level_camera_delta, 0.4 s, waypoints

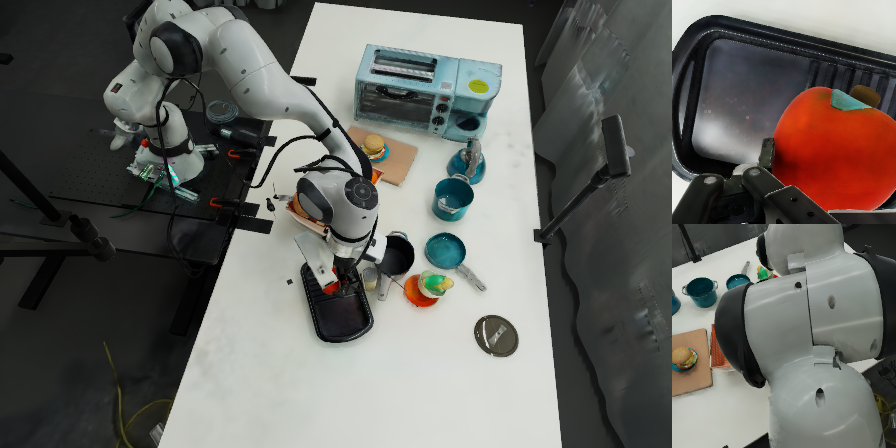R 3 1000 482, -16 99 -5, -48 -3 88, 78. Camera 1112, 1 84 54, 100 -1 0

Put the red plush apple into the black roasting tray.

R512528463502496494460
